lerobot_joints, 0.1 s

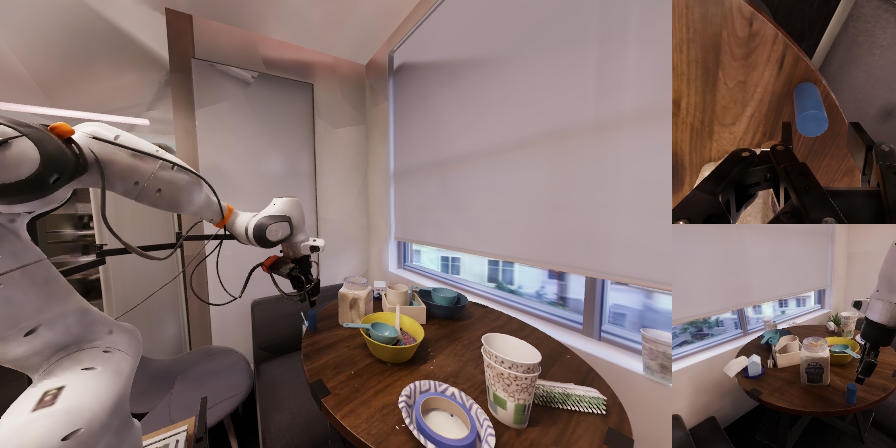R joints 7 -24 17 -142 7 131 0, 425 197 103, 19 8 -98, -35 94 1, 44. Camera 216 -455 401, 43 90 -7, 90 -44 -2
{"j1.pos": 7.3, "j2.pos": -23.7, "j3.pos": 17.0, "j4.pos": -141.9, "j5.pos": 7.5, "j6.pos": 130.6, "j7.pos": 0.1, "grip.pos": 50}

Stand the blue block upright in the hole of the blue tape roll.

{"j1.pos": 7.2, "j2.pos": -23.9, "j3.pos": 17.2, "j4.pos": -142.3, "j5.pos": 7.4, "j6.pos": 131.0, "j7.pos": -0.1, "grip.pos": 50}
